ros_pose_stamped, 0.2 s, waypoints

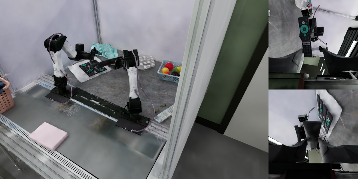R 381 106 119, 15 97 -18, -29 -13 -95, 44. L 337 168 160, 43 -89 -11, 18 -4 98, 86. Camera -712 -644 902, 70 33 -64, 43 -90 0
right_pose: {position: {x: 0.3811, y: 0.1063, z: 0.1193}, orientation: {x: -0.752, y: 0.162, z: 0.040, w: 0.638}}
right_gripper: {position: 0.0437}
left_pose: {position: {x: 0.3369, y: 0.1684, z: 0.1604}, orientation: {x: 0.712, y: 0.219, z: 0.102, w: 0.659}}
left_gripper: {position: 0.0857}

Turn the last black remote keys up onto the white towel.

right_pose: {position: {x: 0.3895, y: 0.1109, z: 0.1521}, orientation: {x: -0.715, y: 0.115, z: 0.025, w: 0.689}}
right_gripper: {position: 0.0000}
left_pose: {position: {x: 0.3306, y: 0.1707, z: 0.1625}, orientation: {x: 0.696, y: 0.223, z: 0.082, w: 0.678}}
left_gripper: {position: 0.0858}
